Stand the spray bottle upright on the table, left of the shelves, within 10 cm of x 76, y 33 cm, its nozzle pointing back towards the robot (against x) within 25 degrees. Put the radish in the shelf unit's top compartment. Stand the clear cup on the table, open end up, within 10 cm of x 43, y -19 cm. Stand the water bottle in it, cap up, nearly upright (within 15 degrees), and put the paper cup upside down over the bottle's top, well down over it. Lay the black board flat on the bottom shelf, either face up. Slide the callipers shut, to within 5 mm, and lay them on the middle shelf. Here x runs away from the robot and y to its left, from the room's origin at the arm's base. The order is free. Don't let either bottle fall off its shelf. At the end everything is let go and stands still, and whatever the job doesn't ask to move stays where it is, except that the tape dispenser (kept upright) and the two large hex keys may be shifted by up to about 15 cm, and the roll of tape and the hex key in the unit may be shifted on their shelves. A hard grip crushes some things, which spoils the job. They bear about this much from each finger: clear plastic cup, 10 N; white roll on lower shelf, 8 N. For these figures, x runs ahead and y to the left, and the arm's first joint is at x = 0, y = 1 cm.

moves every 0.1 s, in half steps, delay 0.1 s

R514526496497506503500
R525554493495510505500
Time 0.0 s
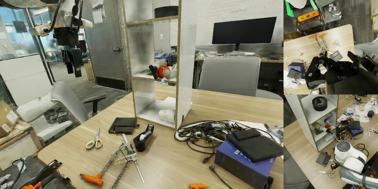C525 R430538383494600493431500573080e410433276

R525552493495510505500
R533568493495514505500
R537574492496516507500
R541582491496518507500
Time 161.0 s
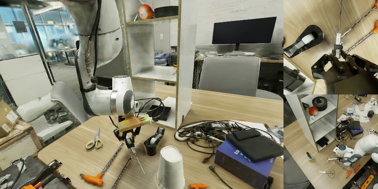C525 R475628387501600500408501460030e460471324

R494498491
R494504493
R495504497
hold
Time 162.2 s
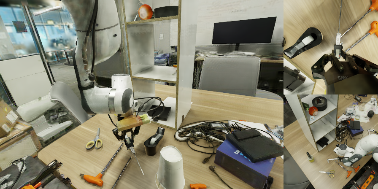C525 R474628385500600499408500460030e460469322

R505472517505532503490
R506458523507546502490
R507446527507554502490
R505440528507558502490
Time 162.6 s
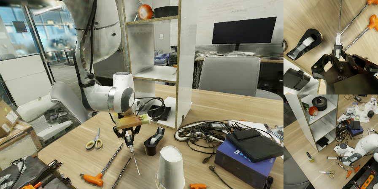C525 R475625388498600502404498473030e460468321

R501436525507560502490
R495434520507560502490
R493434519507560502490
R493432519507560504490
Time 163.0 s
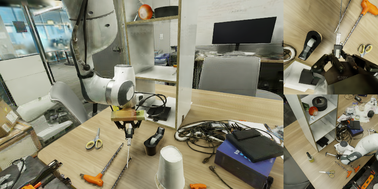C525 R475618393497600507400497500030e458464319

R493430519507560504490
R493428519509560504490
R493426519509560502490
R492424517509560502490
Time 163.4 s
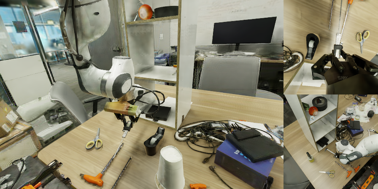C525 R475609397497599512404493528030e454459317

R492422517509562504490
R491418519511560503490
R489416522511560503490
R491412521511560503490
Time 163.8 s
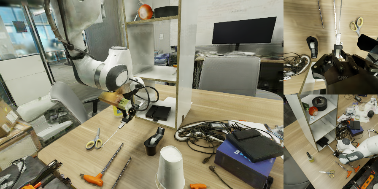C525 R475599400498598518416489553030e449453313

R491410521511560503490
R494408522512560505490
R498408521514560505490
R504408522514560505490
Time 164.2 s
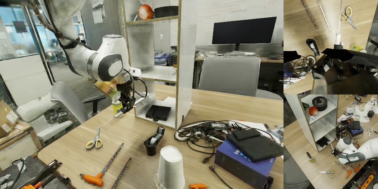C525 R475585405501597525437481575030e442447309

R508406521514560505490
R511406524514560506490
R513406525514560506490
R518406528517558508490
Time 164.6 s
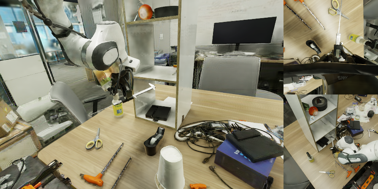C525 R476574408506595530457475587030e437443305

R521408532517558510490
R525412537518558512490
R531414544518558512490
R536422555518556514490
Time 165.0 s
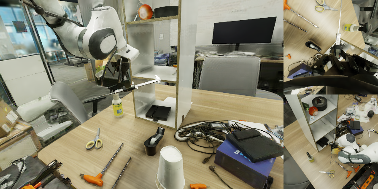C525 R480562412511593536483466593030e432440302

R542430561519556516490
R548444570517554518490
R553458579518554520490
R555480589513546517490
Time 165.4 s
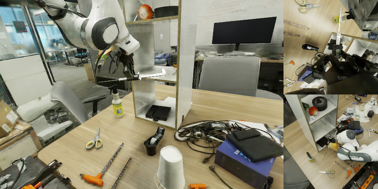C525 R486552419515589542510456589030e431440302

R556500599511536516490
R541512582505524511490
R538520579500514508490
R537520575498510507490
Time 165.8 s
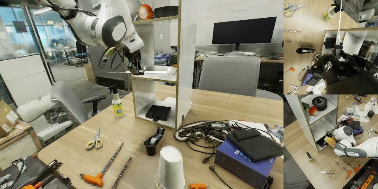C525 R493550428517587545526451583030e434444307

R534514572497508505490
R526510559497506505490
R522510552497504503490
R521510546
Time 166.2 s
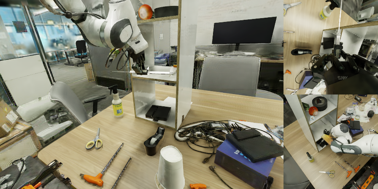C525 R498551435516587546529452583030e438448313

R520508542
R519508538
R516508535
R515508533
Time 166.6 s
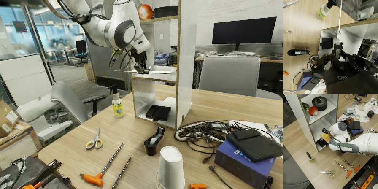C525 R500552439516587546529451582030e440450316

R515510533
R515510533
R512508528
R508508523
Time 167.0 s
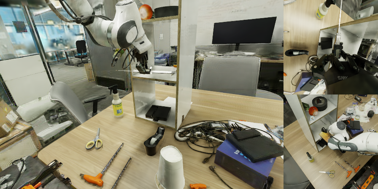C525 R502552442516587546529451582030e441452317

R505506517
R504506514
R501504512
R501504510
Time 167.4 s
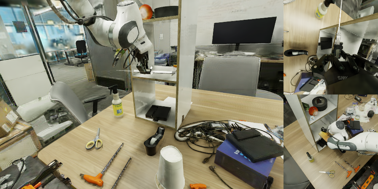C525 R502553443516588545529452583030e441453319

R502504508
R503504503
R504502501
hold
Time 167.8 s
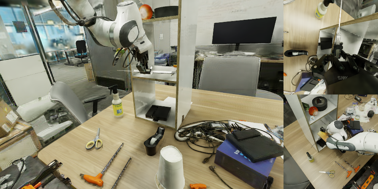C525 R502553444516588544530453583030e441454320

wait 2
R497498497
R497498497
R497498497
R497498497
R497498497
R524498487
R550500478
R575500471
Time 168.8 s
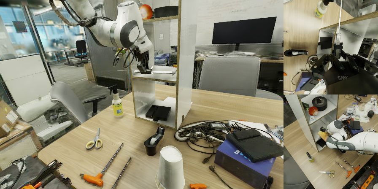C525 R504553444517588544531453583030e442455320

R589500468
R592500471
R596500472
R584502479
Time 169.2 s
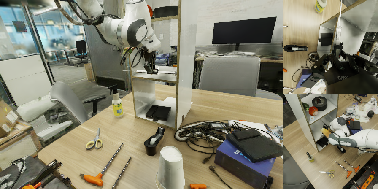C525 R513553440517589543531454583030e445455319

R576502481
R569500485
R561500488
R557500489
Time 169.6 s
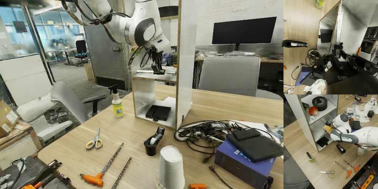C525 R521553436517589542532455583030e449456318

R552500492
R548500493
R544500494
R538500496
